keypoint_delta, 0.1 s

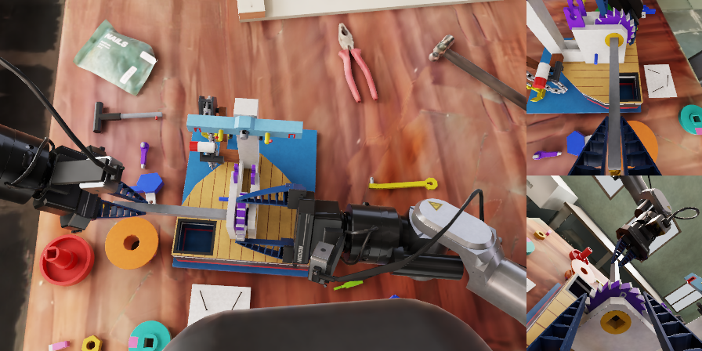R -29 633 175, -100 0 8, 5 -77 64, 71. L -195 632 198, 71 70 -6, -8 0 -100, 14. Camera 775, 0 93 37, 100 0 0

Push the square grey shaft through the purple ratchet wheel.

R500500500501489509500511491 L505500500502500513499500485
